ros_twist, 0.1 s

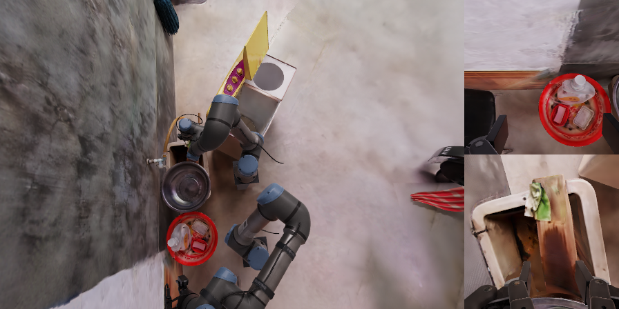R 382 -527 731, 12 0 -99, -97 22 -12, 45. L 375 308 1202, 48 -1 -88, 0 -100 1, 88. Camera 116 -1 2259, -2 -25 -97, -100 10 0

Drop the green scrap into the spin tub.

right_twist: {linear: {x: 0.078, y: -0.098, z: -0.303}, angular: {x: 0.04, y: 0.04, z: -0.19}}
right_gripper: {position: 0.045}
left_twist: {linear: {x: 0.000, y: 0.000, z: 0.000}, angular: {x: 0.00, y: 0.00, z: 0.00}}
left_gripper: {position: 0.088}
